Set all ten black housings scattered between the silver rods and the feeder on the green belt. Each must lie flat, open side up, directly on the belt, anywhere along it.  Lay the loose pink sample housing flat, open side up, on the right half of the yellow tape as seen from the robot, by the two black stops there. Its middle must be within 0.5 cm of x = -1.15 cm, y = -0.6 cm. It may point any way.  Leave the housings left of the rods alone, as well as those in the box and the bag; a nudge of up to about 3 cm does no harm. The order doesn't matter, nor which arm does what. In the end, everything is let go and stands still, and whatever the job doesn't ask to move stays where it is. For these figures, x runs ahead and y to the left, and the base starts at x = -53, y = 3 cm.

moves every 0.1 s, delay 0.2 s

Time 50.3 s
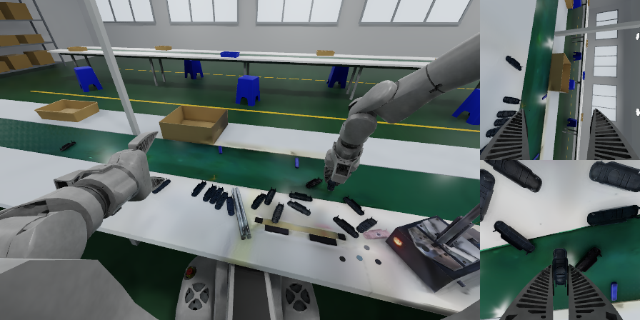C536 R592631395517593532411501545026e608498308 L445575362502533594498406533119e446586205 E500536

R517505516499490500500
R514515510499493500500e502523503
R513525514499491500500e500532505
R512525505498495500500
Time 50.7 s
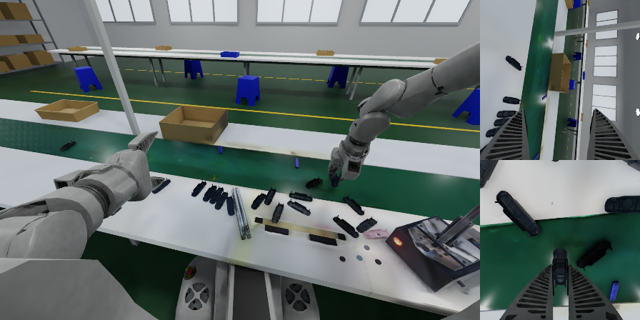C536 R598634403511593534405500530026e610504309 L445575362502533594498406533119e446586205 E500536

R506517497
R499506499500500501514
R500501500500500501514
R501488495500500500510
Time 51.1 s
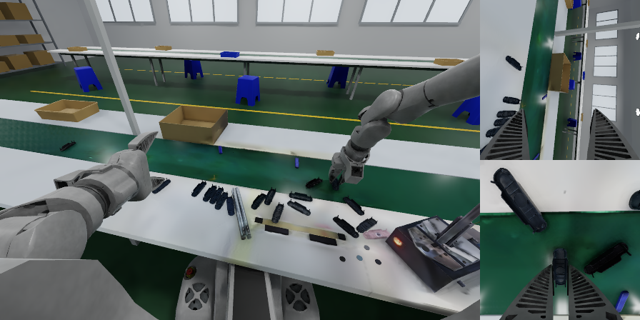C536 R601641405509594533403500524028e610511310 L445575362502533594498406533119e446586205 E500536

R502477489
R506481482501494500509e521488478
R507491478501488500509e524494474
R504498472500486502505
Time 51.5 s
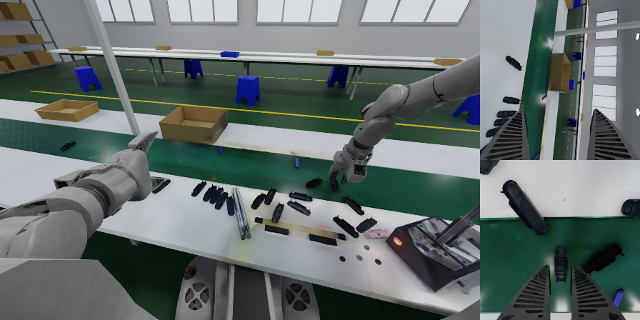C536 R602636401508594533402501522040e612508307 L445575362502533594498406533119e446586205 E500536

R505498472499486501500
R504497473500486501500
R504497475500486501500e520507470
R503497474500486501500e520512469
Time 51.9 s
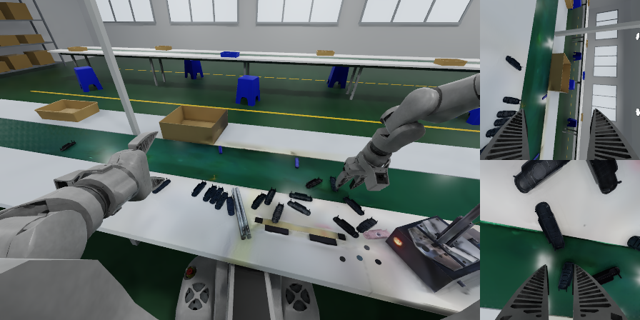C536 R604636391501594534400501502046e620506297 L445575362502533594498406533119e446586205 E500536

R504500473499488502500
R502500482499492502500
R504490481500490501500e512508473
R505482471500484500500e515511461
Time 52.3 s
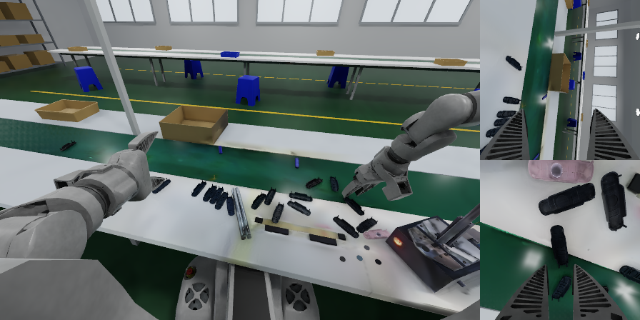C536 R606635382495594534401501483046e626508287 L445575362502533594498406533119e446586205 E500536

R501486479500491501500
R498493495
hold
R502501499
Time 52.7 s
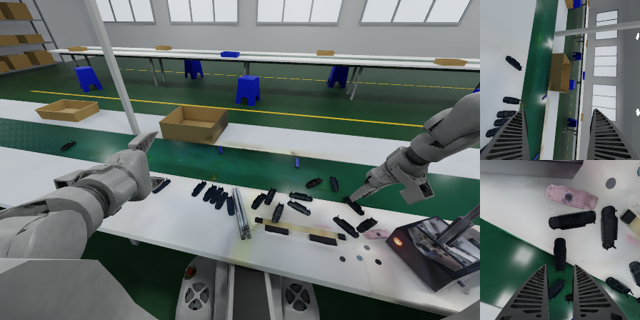C536 R607631374489594533405500468046e630511277 L445575362502533594498406533119e446586205 E500536

R502501499
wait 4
R502512499
R502524499500502500500
R500524500
R499519500
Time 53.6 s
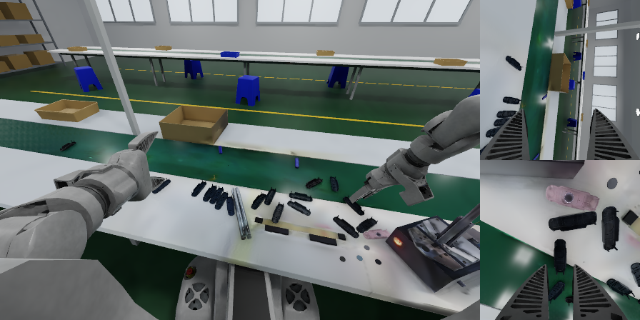C536 R607632373489594533405500468046e630512276 L445575362502533594498406533119e446586205 E500536

R499512501500500501491e500510502
R499507502500500501491e500509501
R499505498499500500480
R499502499500500500486
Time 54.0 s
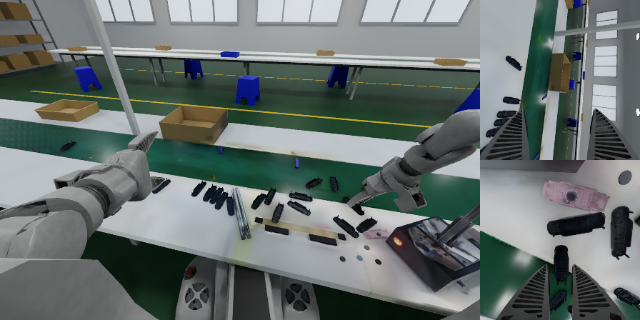C536 R607640374490594533405500469039e630515278 L445575362502533594498406533119e446586205 E500536

R498497501500500500494
R498494501
R498480501
R497468502
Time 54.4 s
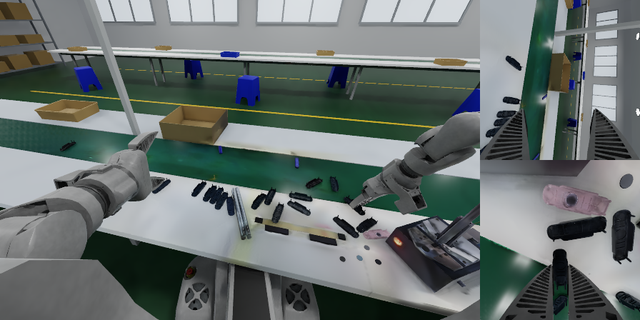C536 R608641373490594532405500470026e630516278 L445575362502533594498406533119e446586205 E500536

R497477503501500501506
R497490503
R498499500
R498500499
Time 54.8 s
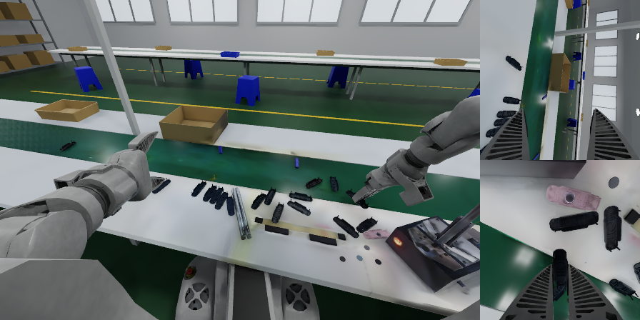C536 R608633374490594533405500470026e631514276 L445575362502533594498406533119e446586205 E500536

R498500500
R498499500
R498499500
hold
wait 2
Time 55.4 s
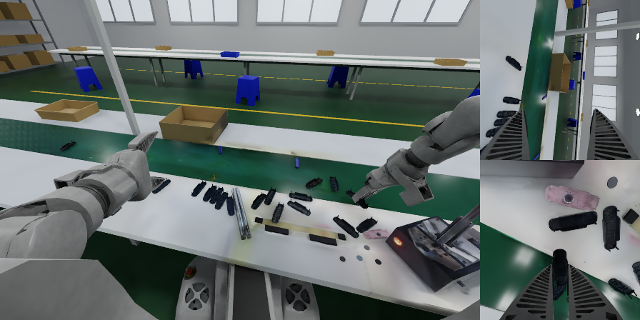C536 R608632373489594533405500470026e631514276 L445575362502533594498406533119e446586205 E500536

hold
R510500511500506500500
R520500523500513500500
R518501518500510499500
R518503516500510498500
R522501524500515499500
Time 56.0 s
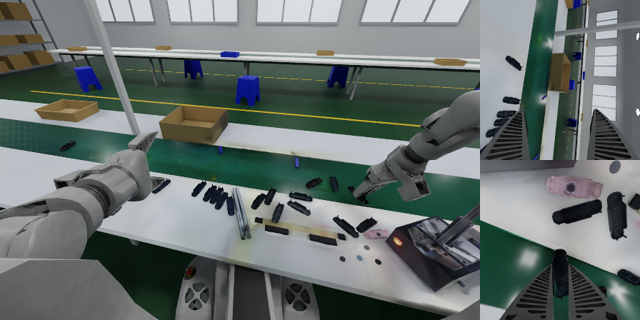C536 R610632378491594534402499478026e630513279 L445575362502533594498406533119e446586205 E500536

R518501518500510499500
R519503517500510499500
R522502524500515500500
R518501518500510499500
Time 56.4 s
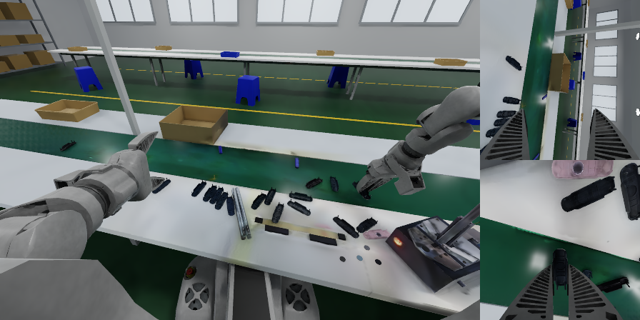C536 R618632385498594534400499495026e627513286 L445575362502533594498406533119e446586205 E500536

R518505517500509498500
R522506524500514499500
R517506517500510499500
R513516510500507499500
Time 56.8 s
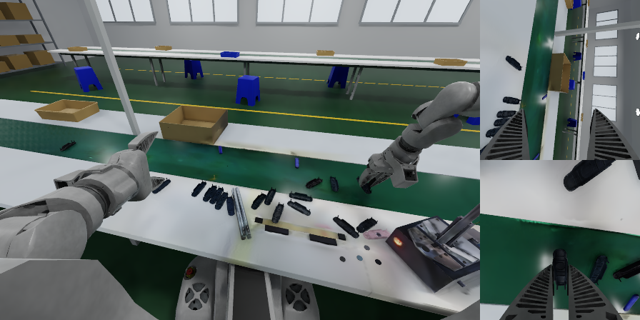C536 R625633393503594534401499512026e624515292 L445575362502533594498406533119e446586205 E500536

R513524513500508500500
R511520509500506499500
R503514502
R500506501500500500514
